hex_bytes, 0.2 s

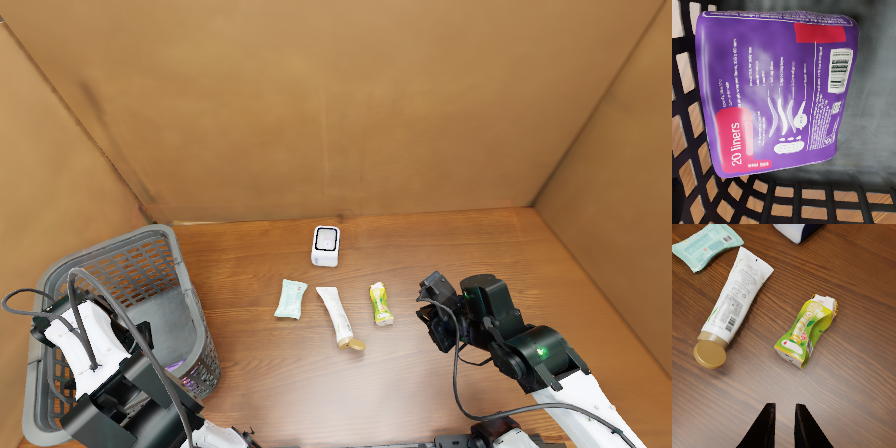R 178 606 282, -43 72 55, 78 0 62, 11. L -427 684 197, 6 100 -7, -51 9 86, 100. Camera 851, -2 74 67, 100 2 0

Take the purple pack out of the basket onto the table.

800800800800800800E6280080380480D8077F4009
